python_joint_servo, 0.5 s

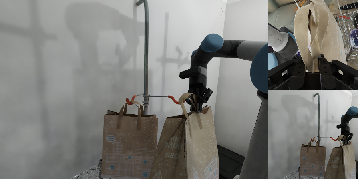R joints -221 -99 90 -45 -76 -128, 324 -25 405, -27 56 -79, 94 -3 -34, 17. Camera 44 609 596, 71 -68 -17, -69 -72 1
arm.servo_j([-3.860, -1.732, 1.574, -0.787, -1.324, -2.231])
arm.gripper.move(0.017)

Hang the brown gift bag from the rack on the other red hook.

arm.servo_j([-3.872, -1.670, 1.504, -0.777, -1.358, -2.278])
arm.gripper.move(0.000)
